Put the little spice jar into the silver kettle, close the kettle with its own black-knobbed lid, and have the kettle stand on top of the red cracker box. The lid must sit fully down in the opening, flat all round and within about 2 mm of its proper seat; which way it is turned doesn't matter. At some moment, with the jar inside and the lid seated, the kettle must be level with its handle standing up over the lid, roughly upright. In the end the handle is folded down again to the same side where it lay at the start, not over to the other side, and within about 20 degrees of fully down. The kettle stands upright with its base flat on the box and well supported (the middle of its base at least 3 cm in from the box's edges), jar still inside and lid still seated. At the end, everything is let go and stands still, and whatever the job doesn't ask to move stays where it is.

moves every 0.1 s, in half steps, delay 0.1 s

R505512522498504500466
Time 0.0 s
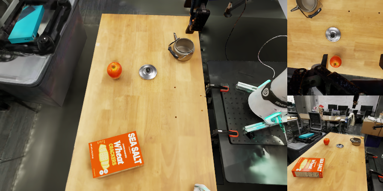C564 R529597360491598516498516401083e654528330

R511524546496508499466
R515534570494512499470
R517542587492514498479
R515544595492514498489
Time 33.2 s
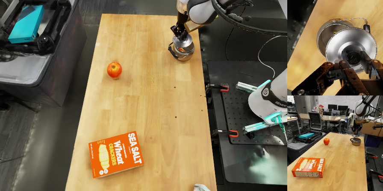C564 R546668412508599506412510454024e609529347

R528500530507498498490
R524498529505498497490
R522498528505498497490
R520496528507498498490
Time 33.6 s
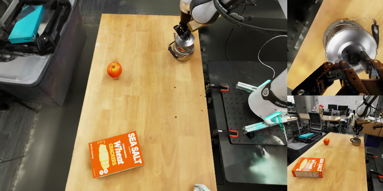C564 R549669414509599506412511454024e610529347

R520498528507498498490
R515496522507498498490
R512496519
R508494518
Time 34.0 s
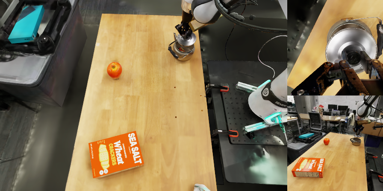C564 R551669416509599507412511454024e610529348

R506494518
R506494518
R506494518
R505494514
R502496509
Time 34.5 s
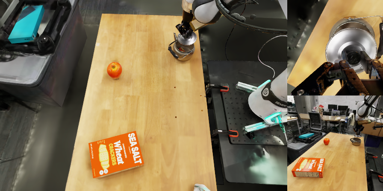C564 R552669417510599508413513453024e610529348

R499498504
hold
R496500499
R497500497
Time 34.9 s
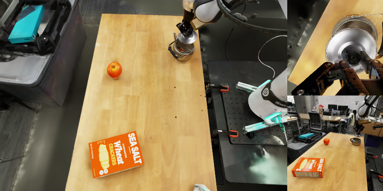C564 R552668418510599509413513453024e611529348

hold
hold
hold
hold
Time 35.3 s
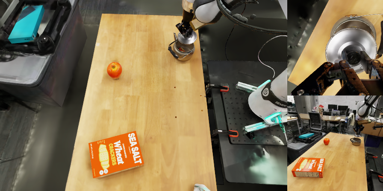C564 R552668418510599510412513454024e611529348

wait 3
R502526499
R505544495
R506558493
R506560493
R501554496
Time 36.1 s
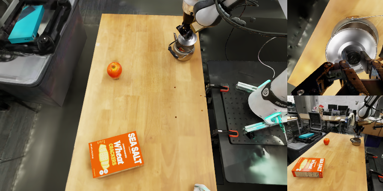C564 R553672417510599510413514453024e609530348

R497548497
R493538496
R491532496
R489526493
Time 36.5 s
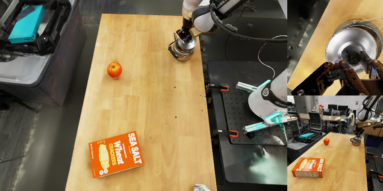C564 R554677417511599511412515454024e605531349

R487520493
R486518490495500505490
R484516490492500506490
R485518492490498508490
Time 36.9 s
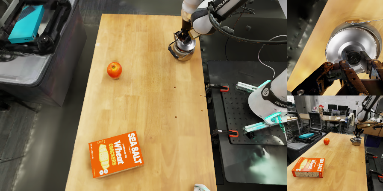C564 R553678416510599510412514455024e603532349

R489518493490498508490
R492518498490498508490
R494518500492498508490
R492518498492496508490
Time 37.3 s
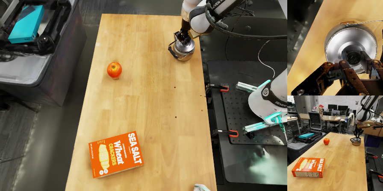C564 R551679415507599507411510455024e603532349

R492518498490496508490
R493518496489496510490
R494520499489496510490
R494520499492498508490
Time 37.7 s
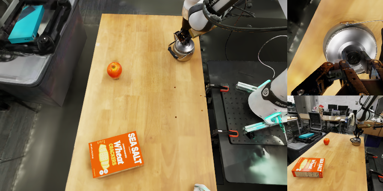C564 R551679415504600504411506454024e603532350

R496520499492498508490
R494518499494498507490
R494516499495496505490
R496516499497496503490
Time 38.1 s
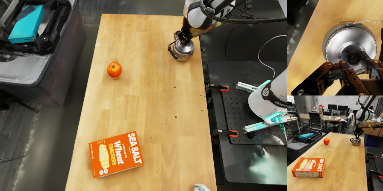C564 R551680415501600501411502455024e603532351

R496514501
R496514501
R498510501
R497504503
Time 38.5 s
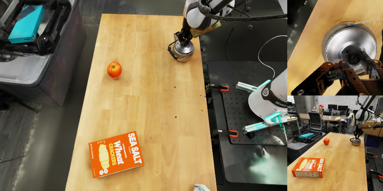C564 R551681414500600500411500454024e602533351

R498504501
R500504502
R500504502
R500504502
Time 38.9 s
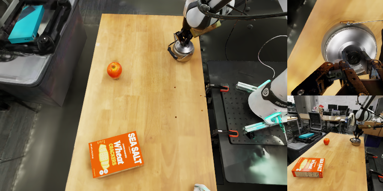C564 R550681414499600500412499453024e602533352

R500504502
R500504502
R500504500
R500504500
R500504500
R500504500500500500516
R500504500500500500516
R500504500500500500516
R500502502500500500509
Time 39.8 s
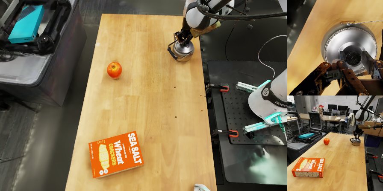C564 R550682414499600500412499453035e602533352

hold
R501496502
R501496502
R502496500
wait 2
R500496500
R500496500
R502470499
R502444499
R498428493505500489500
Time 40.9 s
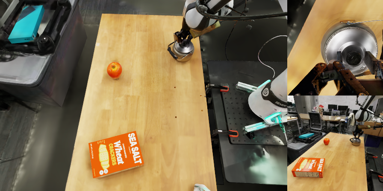C564 R550682415499600500412499453040e602533352

R495420486510502478500
R476442471515504467500
R458468461520504460500
R448496460524504454500
